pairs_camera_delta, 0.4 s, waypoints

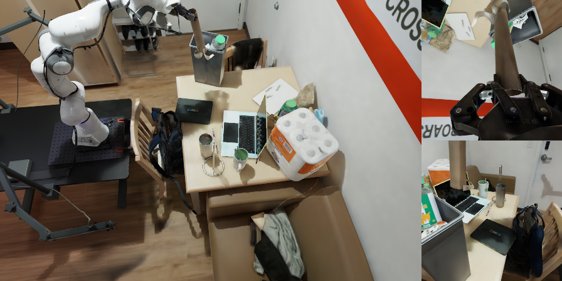R -94 -628 1296, 60 -7 79, -60 -69 40, 43. Camera 1504, 1 -46 -89

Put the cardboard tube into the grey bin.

position x=-3 y=-123 z=+61 rotation rx=+2.1 ry=-4.7 rz=-12.8 grip=-41
